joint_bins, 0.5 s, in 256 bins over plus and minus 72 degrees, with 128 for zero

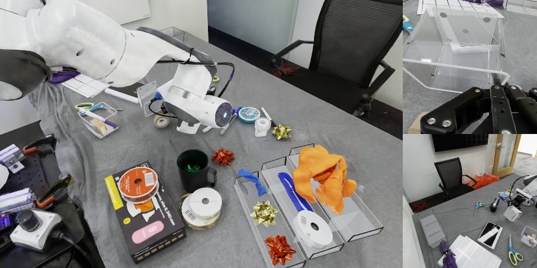R joints -48 64 34 -90 33 110 35, 602 17 69, -2 94 -34, 99 7 13, 3. Camera 269 -720 609, 40 62 -67, 81 -58 -5

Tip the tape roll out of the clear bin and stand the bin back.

129 117 129 118 129 137 129 1
